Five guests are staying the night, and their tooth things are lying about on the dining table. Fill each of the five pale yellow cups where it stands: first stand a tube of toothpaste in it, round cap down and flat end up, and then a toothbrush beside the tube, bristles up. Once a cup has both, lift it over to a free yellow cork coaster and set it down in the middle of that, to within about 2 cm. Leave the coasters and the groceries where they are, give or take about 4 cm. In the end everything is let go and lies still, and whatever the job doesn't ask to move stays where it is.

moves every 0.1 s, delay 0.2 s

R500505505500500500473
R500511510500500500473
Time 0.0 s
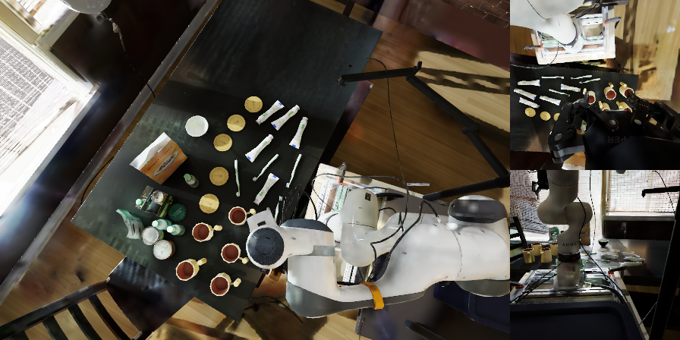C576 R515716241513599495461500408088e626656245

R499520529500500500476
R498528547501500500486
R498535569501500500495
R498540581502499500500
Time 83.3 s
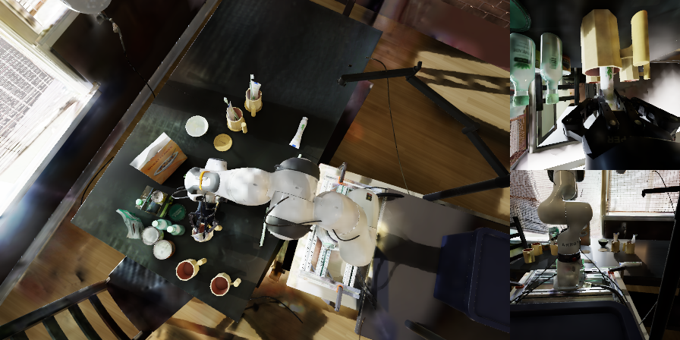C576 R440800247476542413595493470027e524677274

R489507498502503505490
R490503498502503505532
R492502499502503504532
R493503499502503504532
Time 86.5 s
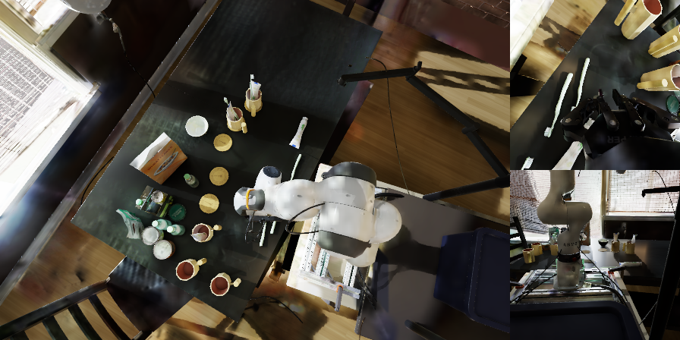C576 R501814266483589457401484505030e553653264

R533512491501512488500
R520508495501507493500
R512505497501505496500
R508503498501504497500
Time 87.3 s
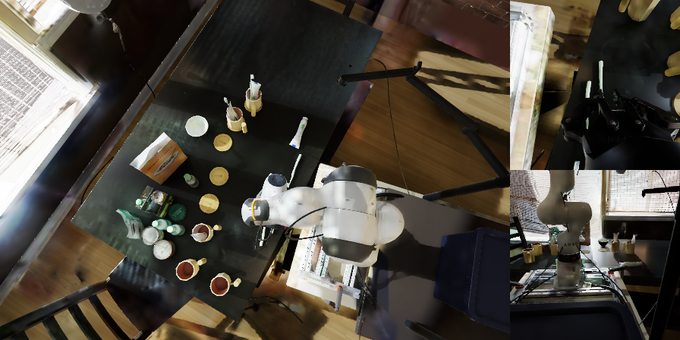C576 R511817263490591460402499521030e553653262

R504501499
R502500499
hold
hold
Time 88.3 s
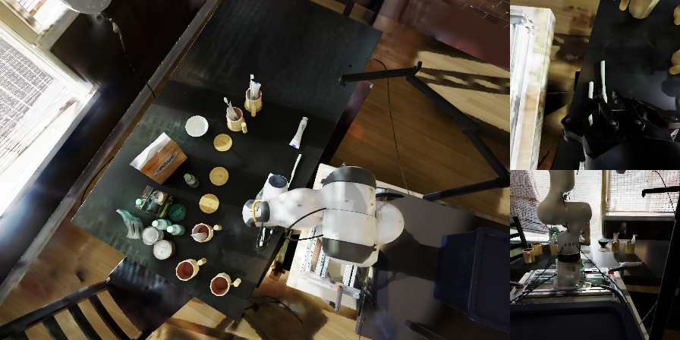C576 R513818262491591460403501524030e552653262

R498539502
R497542502501497500500
R496536502500497500500
R495528502500497500500
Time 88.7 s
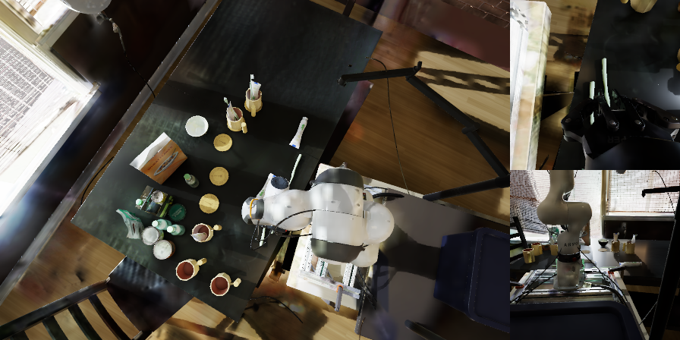C576 R514825262490591460403500525030e545657262

R493518502
R492511501500497502500
R492506501499498502500
R494503501499498502500
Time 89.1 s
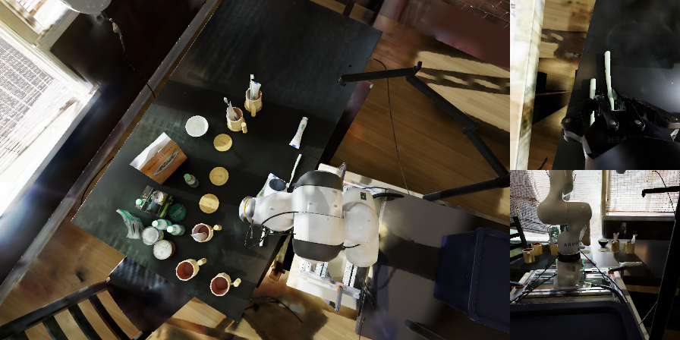C576 R514831263492592461403502525030e537662262

R495503501499498502500
R495502500499498502500
R496503500499498502471
R497503500499499501471
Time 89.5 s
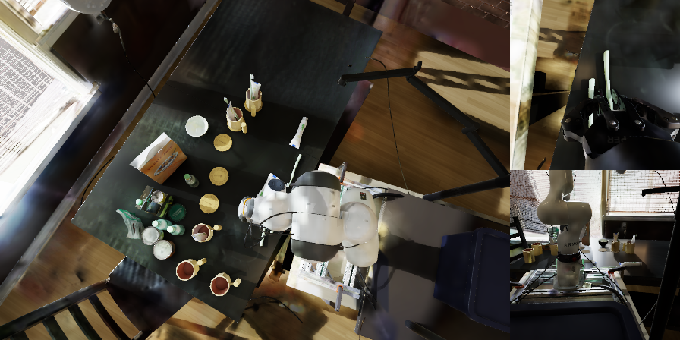C576 R513832263492592461403501524030e536663262

R498502501499500501474
R499501500499500501484
R499501499499500500490
R500501499500500500490
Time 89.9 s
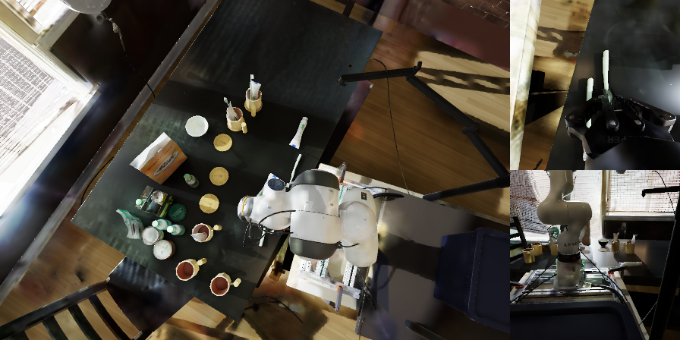C576 R512832263491591460403500523011e536663263

R500493499500500500490
R500486499
R495467500500499501490
R489447501501498503490
R474431503505490512490
R464421505508483520490
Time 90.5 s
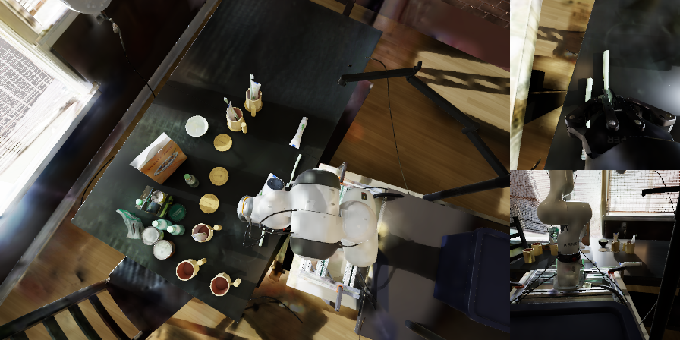C576 R511830263492591460402500520011e540660263

R460423504513475528490
R462429503517468532490
R466438502521464532490
R467445501523463531490
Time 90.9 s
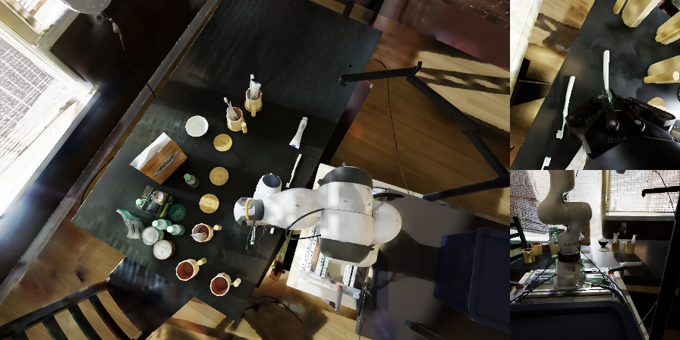C576 R495811266477591466403475498011e555652262

R467450501524461530490
R466453501524460530490
R463454503523459529490
R462455504522458529490
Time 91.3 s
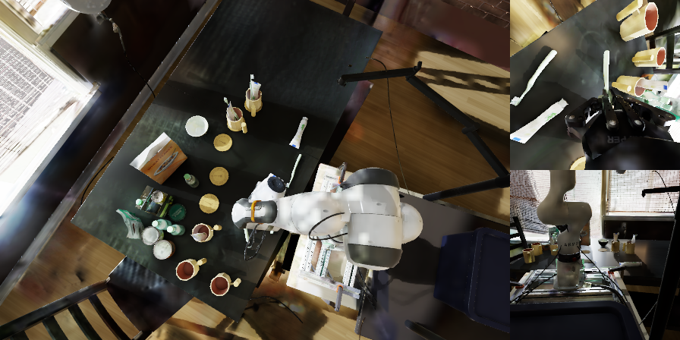C576 R484797267460588473425452454011e566648260

R461456504520458529490
R461458503517457530490
R460461500515457531490
R460464498513457532490
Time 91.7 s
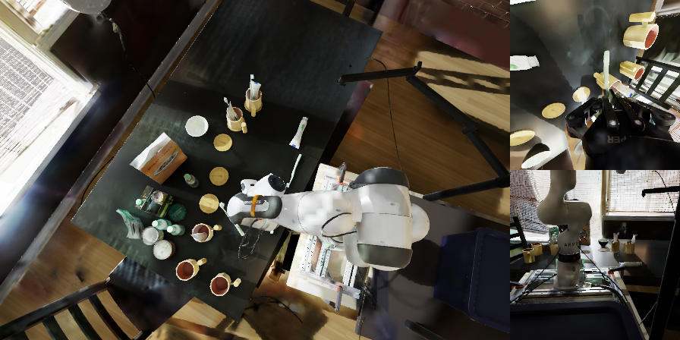C576 R471786268449580470469450419011e570647261

R458470493513458534490
R457477490513459534490
R453487485514461534490
R449494481513463535490
